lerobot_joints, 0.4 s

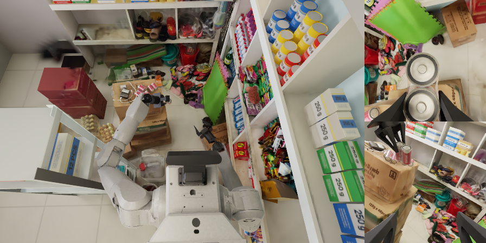R joints 16 -18 12 111 5 0 17, 515 -101 146, 83 55 -8, 54 -78 31, 67. L joints 37 36 -42 -80 -9 13 58, 703 141 140, 33 -55 -77, -93 -4 -37, 34. Camera 16 44 1358, 39 -2 -92, -3 -100 1
{"right_j1.pos": 16.3, "right_j2.pos": -18.3, "right_j3.pos": 11.6, "right_j4.pos": 111.3, "right_j5.pos": 5.1, "right_j6.pos": 0.0, "right_j7.pos": 17.4, "right_grip.pos": 74, "left_j1.pos": 37.3, "left_j2.pos": 36.5, "left_j3.pos": -42.1, "left_j4.pos": -80.1, "left_j5.pos": -9.2, "left_j6.pos": 12.6, "left_j7.pos": 58.2, "left_grip.pos": 38}

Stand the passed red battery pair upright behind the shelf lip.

{"right_j1.pos": 11.5, "right_j2.pos": -19.7, "right_j3.pos": 14.5, "right_j4.pos": 107.3, "right_j5.pos": 6.6, "right_j6.pos": 4.8, "right_j7.pos": 20.6, "right_grip.pos": 74, "left_j1.pos": 36.9, "left_j2.pos": 38.4, "left_j3.pos": -44.9, "left_j4.pos": -86.2, "left_j5.pos": -12.2, "left_j6.pos": 7.7, "left_j7.pos": 58.9, "left_grip.pos": 21}
